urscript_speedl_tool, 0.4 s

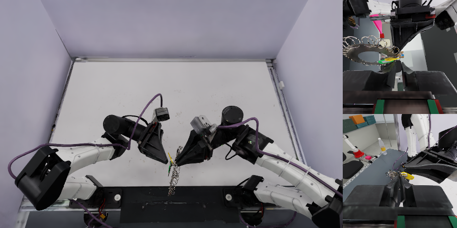R 26 643 226, -90 5 -44, -44 10 90, 2. L -20 646 238, 88 -9 -47, -9 -100 1, 15. Camera 946, 0 86 52, 100 0 0

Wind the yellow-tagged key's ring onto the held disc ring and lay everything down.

speedl(in_tool([0.000, 0.000, 0.001, 0.00, 0.00, 0.00]), a=5) # right
rq_move(255) # right
speedl(in_tool([0.000, 0.001, -0.025, 0.00, 0.00, 0.00]), a=5) # left
rq_move(213) # left
